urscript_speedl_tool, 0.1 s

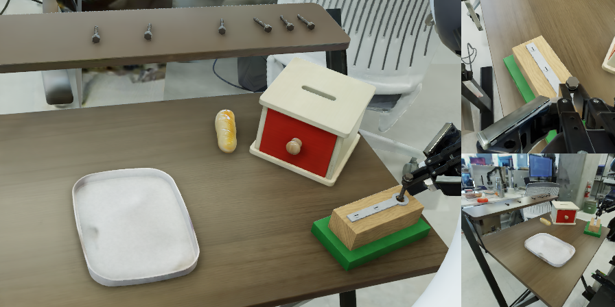R 351 600 715, -73 68 -3, -4 0 100, 13. Camera 690, 9 63 77, 99 -15 0

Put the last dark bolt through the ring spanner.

speedl(in_tool([-0.015, 0.003, 0.010, 0.00, 0.00, 0.00]), a=5)
rq_move(255)
